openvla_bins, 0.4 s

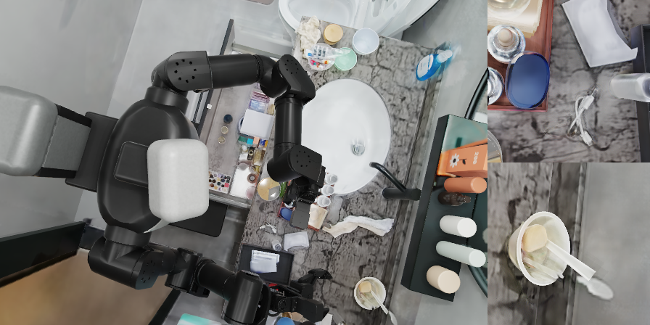R 283 420 1046, 82 16 55, -13 99 -10, 92. L 165 142 1127, -11 39 92, -96 -30 1, 11. Camera 1630, 0 -7 -100

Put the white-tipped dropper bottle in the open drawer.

128 128 128 128 128 128 255 111 111 72 127 129 127 0
